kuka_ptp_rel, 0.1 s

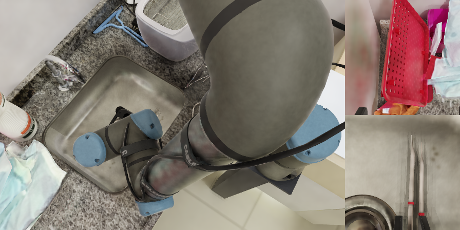R joints -38 -119 -128 -44 72 142, 395 -153 26, 2 -47 -88, -100 -5 0, 19. L joints -45 -53 -111 -85 71 41, 372 364 538, 50 0 -87, 0 -100 0, 88. Camera 157 4 874, 20 -30 -93, -83 -55 0

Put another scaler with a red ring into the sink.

R: PTP_REL {A1 0.00, A2 0.15, A3 0.00, A4 -0.17, A5 0.00, A6 0.00}
R: GRIP(19.6)
